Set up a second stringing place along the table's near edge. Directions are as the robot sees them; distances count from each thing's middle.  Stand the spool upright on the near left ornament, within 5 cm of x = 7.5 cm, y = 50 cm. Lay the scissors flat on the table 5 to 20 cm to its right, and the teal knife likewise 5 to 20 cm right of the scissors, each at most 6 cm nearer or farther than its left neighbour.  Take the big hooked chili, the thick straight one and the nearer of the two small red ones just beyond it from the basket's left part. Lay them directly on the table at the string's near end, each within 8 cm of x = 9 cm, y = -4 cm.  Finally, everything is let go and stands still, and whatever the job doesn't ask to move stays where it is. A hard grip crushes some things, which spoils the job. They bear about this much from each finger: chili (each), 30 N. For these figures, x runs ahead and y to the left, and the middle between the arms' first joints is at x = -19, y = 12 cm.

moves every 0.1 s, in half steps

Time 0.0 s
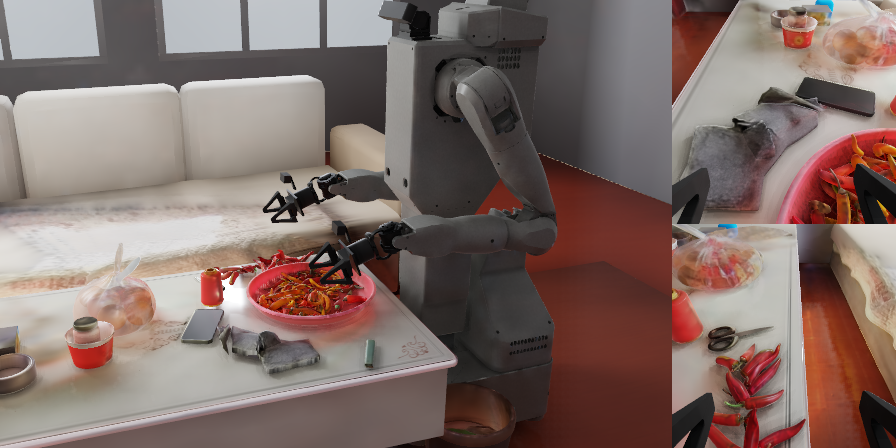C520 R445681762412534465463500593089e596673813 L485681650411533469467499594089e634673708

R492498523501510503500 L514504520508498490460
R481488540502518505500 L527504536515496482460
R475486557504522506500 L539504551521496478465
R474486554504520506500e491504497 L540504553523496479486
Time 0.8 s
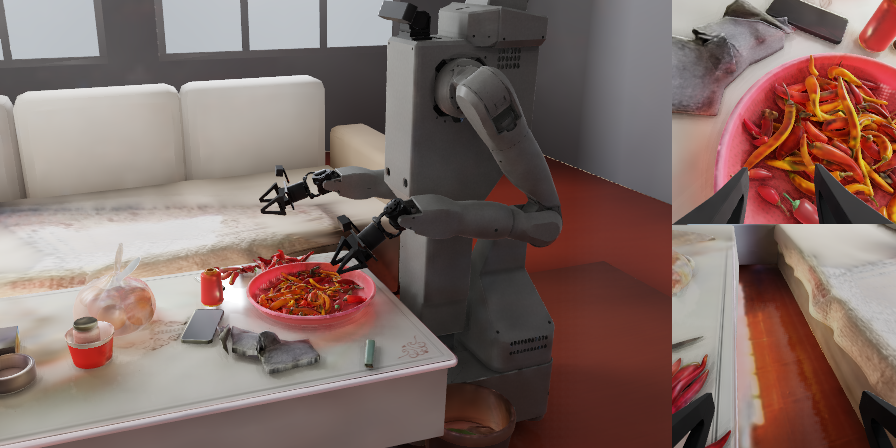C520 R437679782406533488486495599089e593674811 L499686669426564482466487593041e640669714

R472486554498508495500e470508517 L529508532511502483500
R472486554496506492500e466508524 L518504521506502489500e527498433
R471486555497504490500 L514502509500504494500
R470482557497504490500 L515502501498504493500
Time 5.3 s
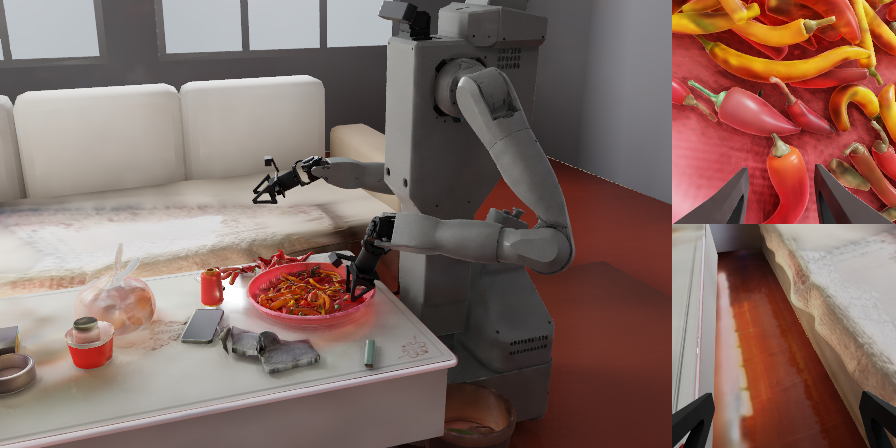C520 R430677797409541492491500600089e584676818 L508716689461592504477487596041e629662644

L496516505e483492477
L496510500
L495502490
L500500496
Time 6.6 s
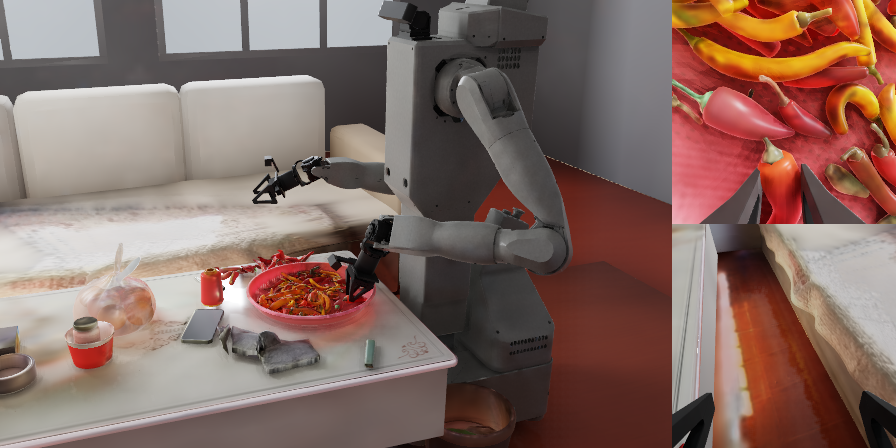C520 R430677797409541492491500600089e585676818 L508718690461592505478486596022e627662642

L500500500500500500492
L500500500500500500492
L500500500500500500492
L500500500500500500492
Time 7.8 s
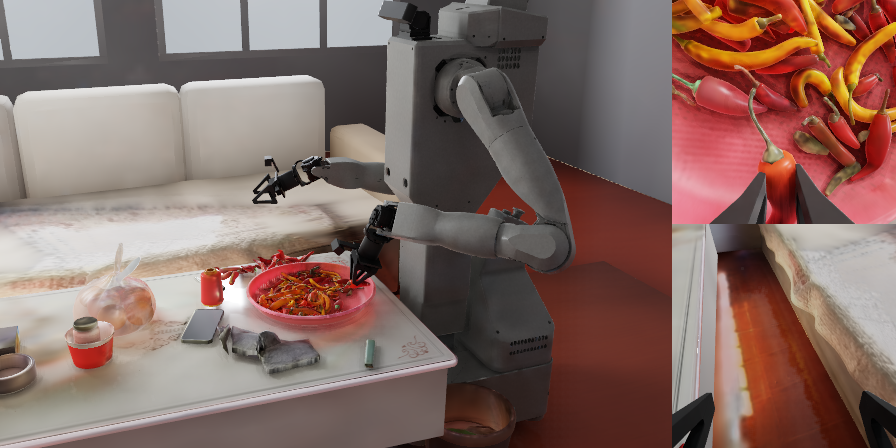C520 R430677797409541492491500600089e585676818 L510708692462592510484483597017e626658636

L492490480
hold
L502502507
L502500505
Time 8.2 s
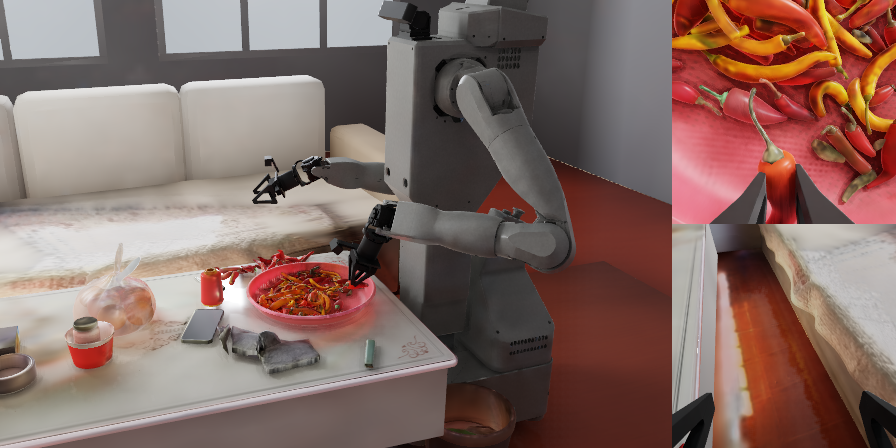C520 R430677797409541492491500600089e585676818 L509707689461592507484485598017e626657634

L503500503
hold
L503476510501512503500
L505450517505524504500
L498446533504530506500e462464441
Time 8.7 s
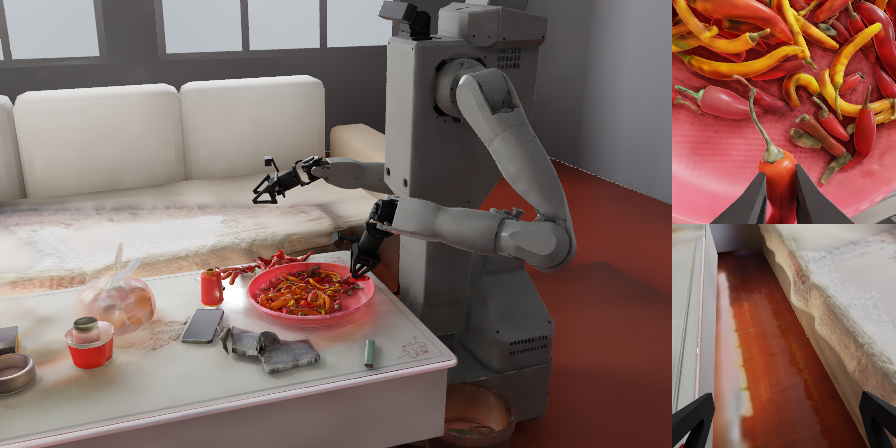C520 R430677797409541492491500600089e585676818 L510703693461591514491482598017e625655632

L487458540502528507500e445474446
L477476556502530507500e433492467
L470484559502528505500
L467492560502524505500
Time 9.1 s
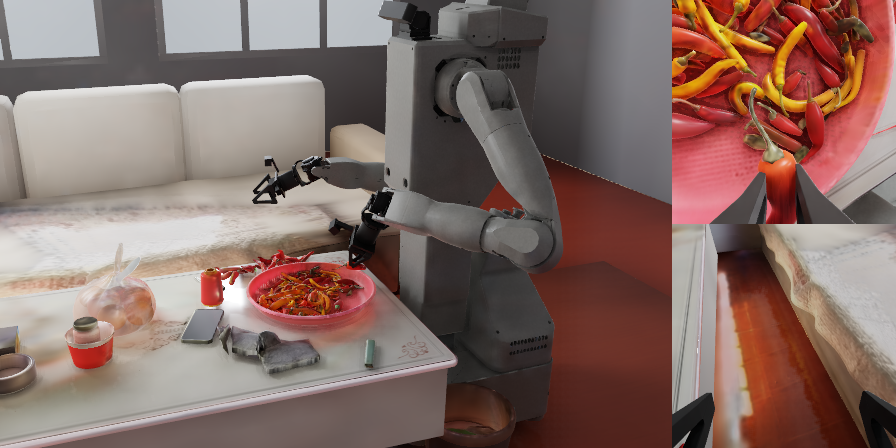C520 R430677797409541492491500600089e585676818 L509698703463590523512479597017e615653625

L468498563502522505500e430516500
L475502568503522503500e424508493
L470500566503524503500e417508495
L458498561500520504500
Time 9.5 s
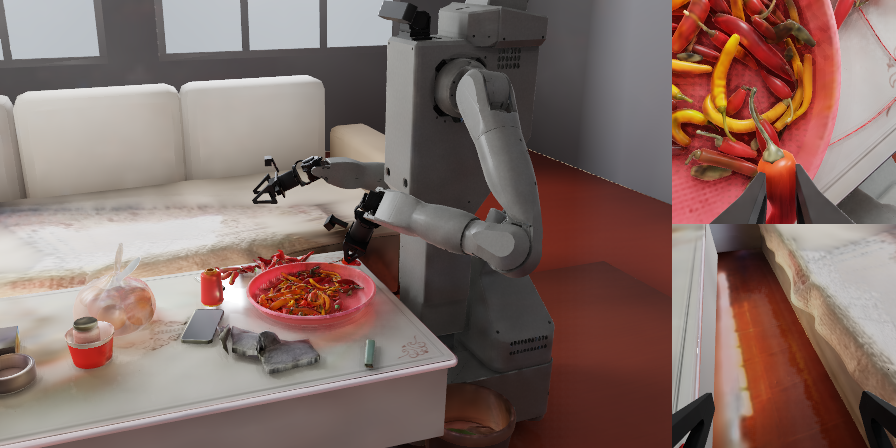C520 R430677797409541492491500600089e585676818 L505700717466589531527477593017e602657626

L459496564499518504500
L470496570499516502500e420518520
L479502573500516500500e416510514
L471500568497514501500e410508518
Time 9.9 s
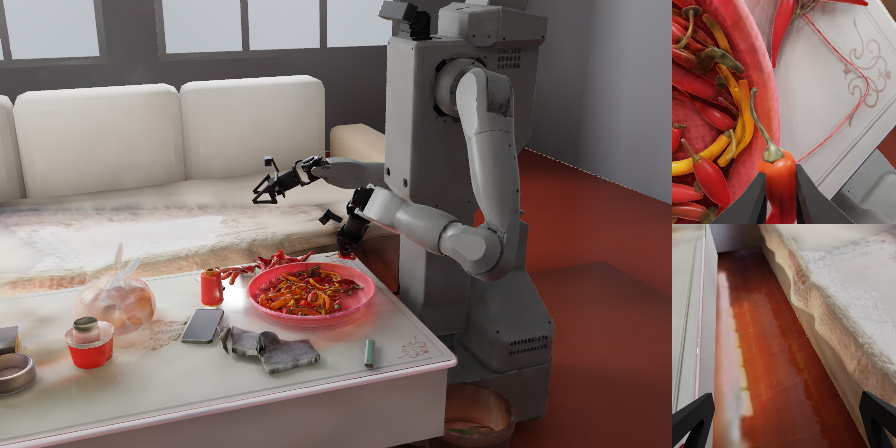C520 R430677797409541492491500600089e585676818 L502702731472589535538477589017e589661631

L454496556494510504500
L461494565497510503500
L475500574498512499500e420512537
L483510575496510499500e417504534
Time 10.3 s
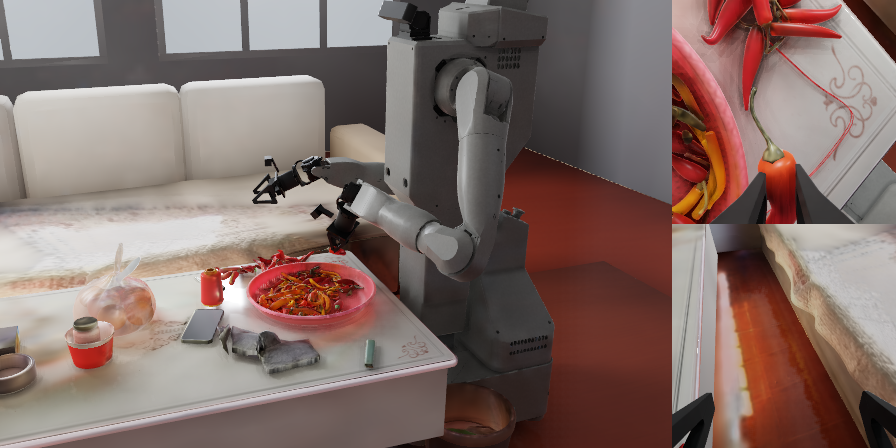C520 R430677797409541492491500600089e585676818 L498703744474590535545479587017e576664638

L471512566494508500500
L459520549492504504500
L476532547496506500500e435494525
L493528530496504500500e441480499
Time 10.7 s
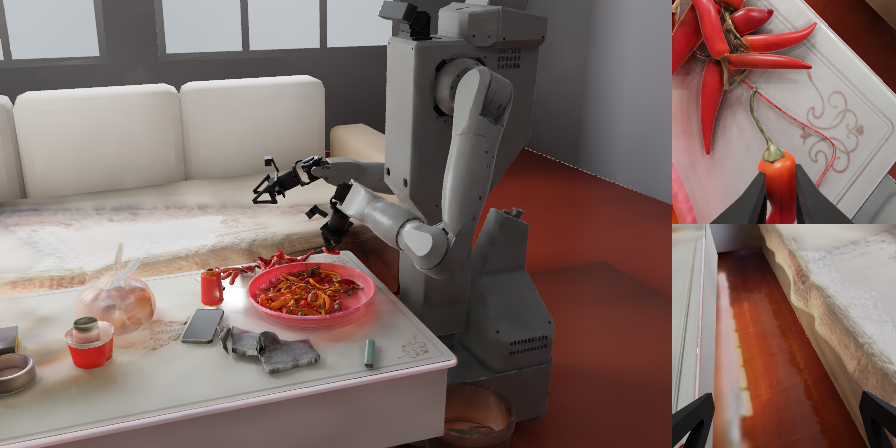C520 R430677797409541492491500600089e585676818 L494708754476591532548482586017e564665644

L495528509496502500500
L476522491494500504500
L485528494e462476486
L497528501e456470482
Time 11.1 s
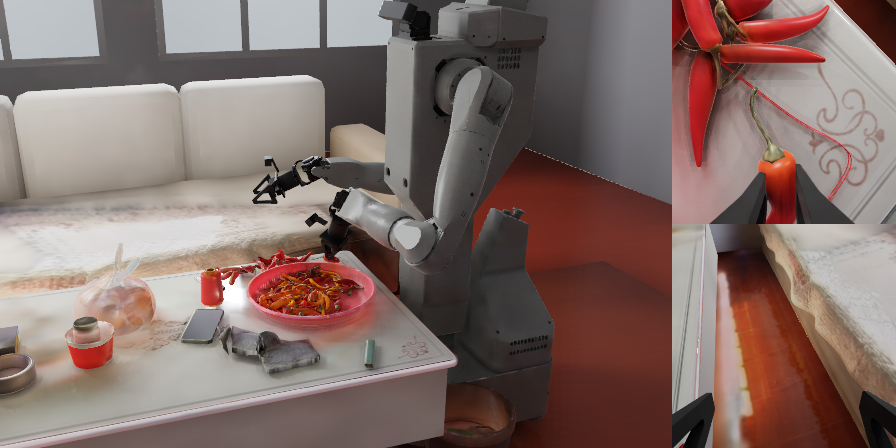C520 R430677797409541492491500600089e585676818 L492714753474592529548486586017e558662643

L494514500
L479502492
L489508496e468476488
L498514499e464474487
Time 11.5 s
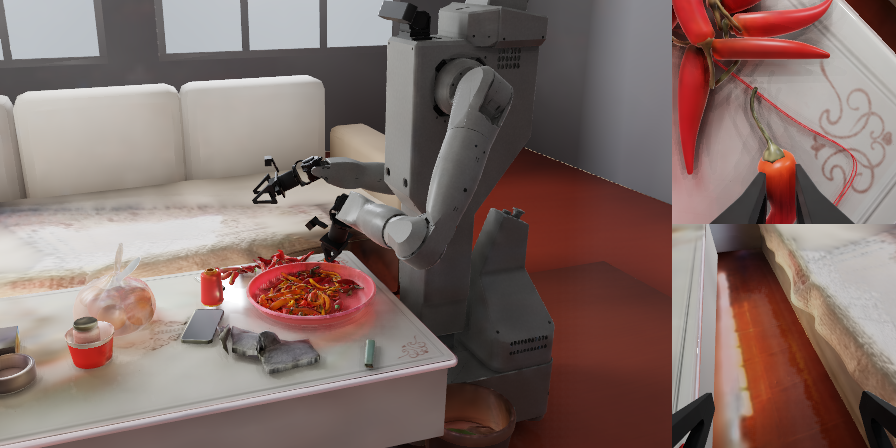C520 R430677797409541492491500600089e585676818 L492717754474592530548485586017e553659640

L494512498
L481504495
L490506498
hold
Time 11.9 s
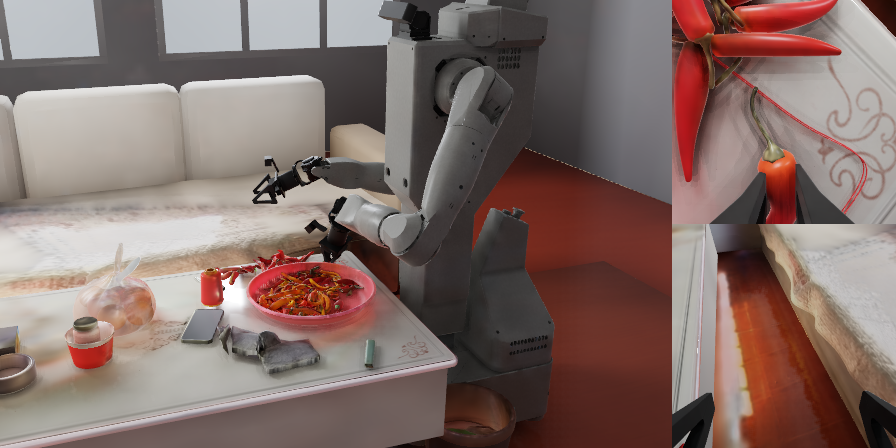C520 R430677797409541492491500600089e585676818 L492719753475592530549486586017e550656639

Le492494499
Le492494499
hold
hold
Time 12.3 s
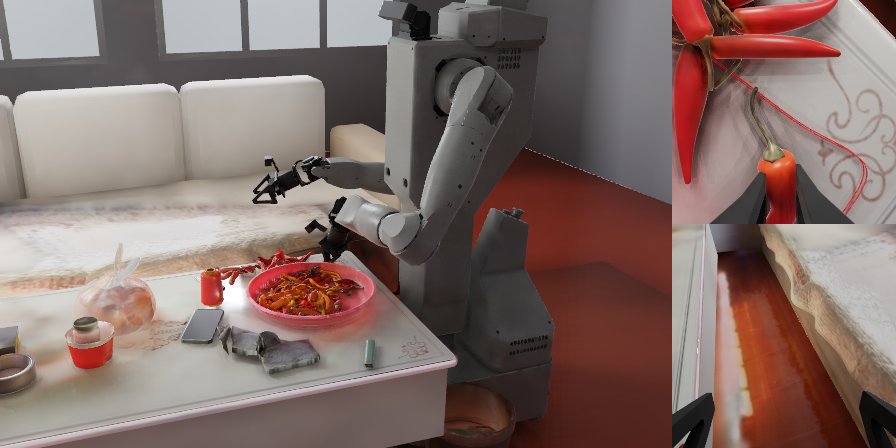C520 R430677797409541492491500600089e585676818 L492719754474592530549486586017e549656639

hold
hold
L500500500500500500522
L500500500500500500522
L500498500500500500514
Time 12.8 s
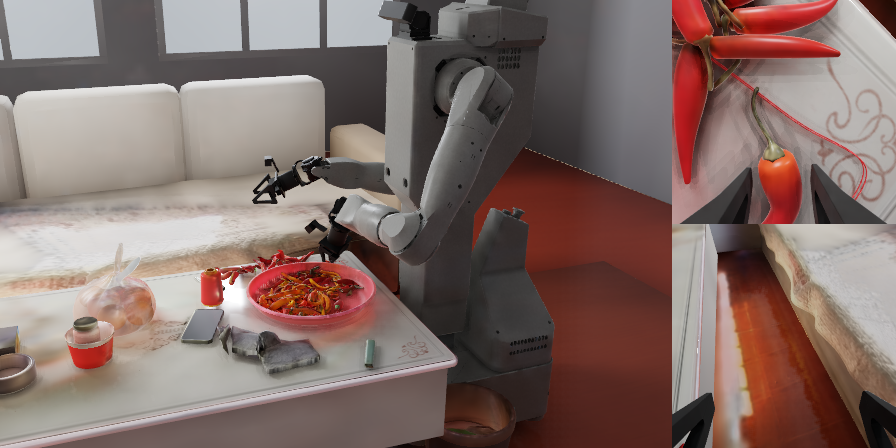C520 R430677797409541492491500600089e585676818 L492719754475592530549486586036e549656639

hold
hold
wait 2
L503480492
L507460488
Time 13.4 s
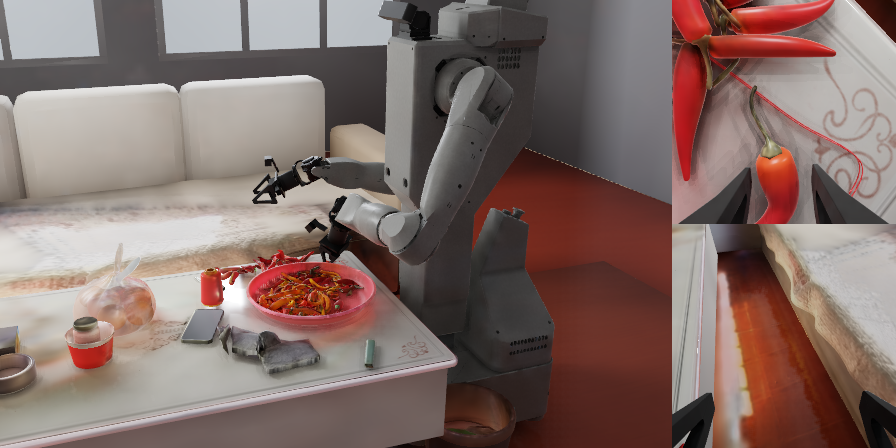C520 R430677797409541492491500600089e585676818 L492719754475592530549485586037e549656639

L498444478501498498500
L480442461498494499500
L463450450498490499500e472452460
L459458449498490499500e465442457
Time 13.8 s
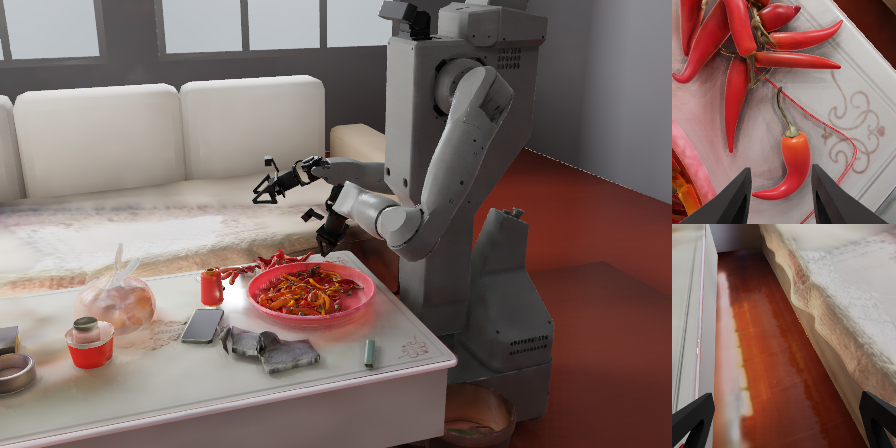C520 R430677797409541492491500600089e585676818 L490707748476593529545484588037e547650634

L447460447498490499500
L440462444499490502500
L443470447500490500500e476448468
L449480447499490497500e472444466
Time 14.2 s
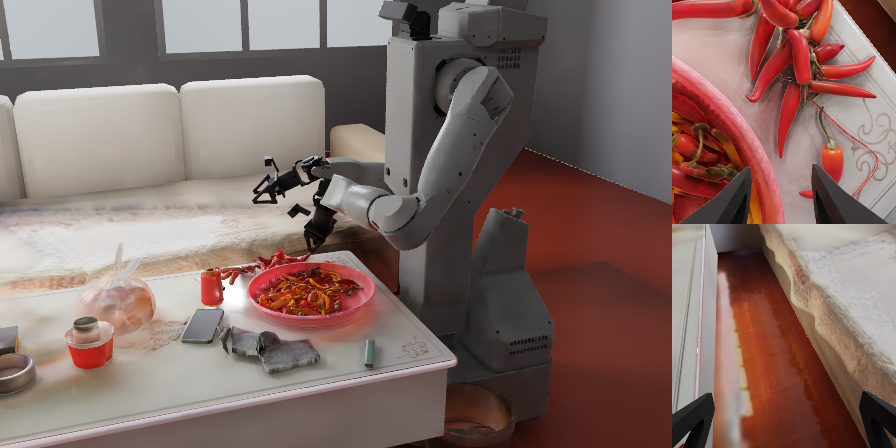C520 R430677797409541492491500600089e585676818 L480701739475593528539483591037e542641628

L442476444497490501500
L431470443498490506500
L442476444499490504500
L447480447497492501500e484452475
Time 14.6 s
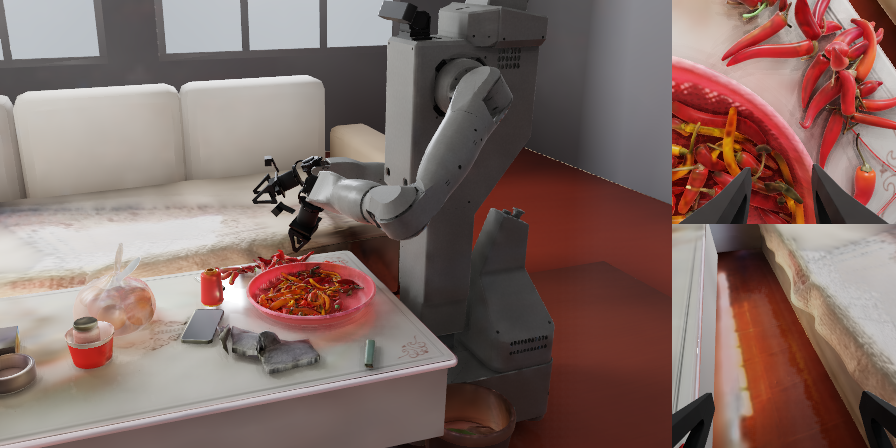C520 R430677797409541492491500600089e585676818 L469696729472592526533485593037e539634623

L448480449499492502500e479448475
L439472446498492506500
L434468442497490508500
L442474444497490508500
